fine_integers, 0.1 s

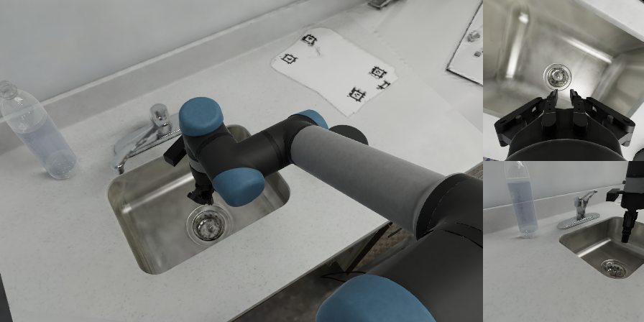R 572 93 -1, -2 -1 -100, 35 -94 1, 28. Camera 194 277 816, 43 -30 -85, -57 -82 0
57202,9300,-55,30812,5598,-336,2812

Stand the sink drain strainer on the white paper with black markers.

56931,11743,-8979,30981,5425,14,2809
